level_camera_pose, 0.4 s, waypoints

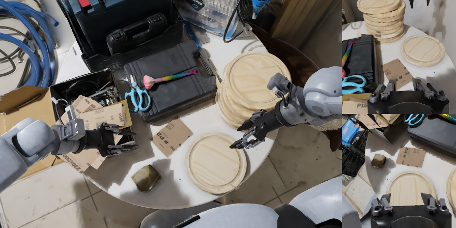R 184 824 214, -49 86 -10, 45 36 82, 68. L -109 872 221, 72 67 16, 22 0 -98, 35. Camera 1021, 0 94 33, 100 0 0
R546706304451586490545536582068 L473718305572567516522500402035

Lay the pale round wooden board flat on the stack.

R555709297451586490544535583068 L484720299571569516522500402023
